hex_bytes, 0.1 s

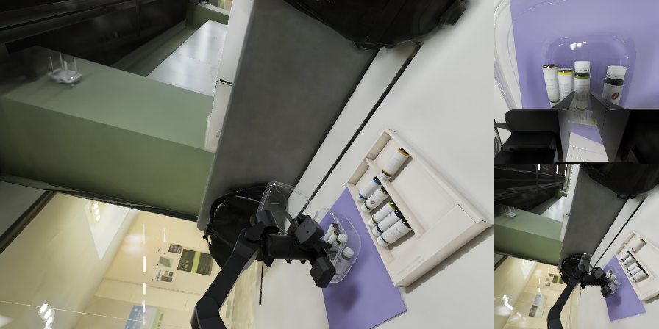R -414 359 443, -2 98 22, 6 22 -97, 21. Camera 390, -45 13 88, 29 96 0

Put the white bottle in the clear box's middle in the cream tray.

8008048098008008009ED
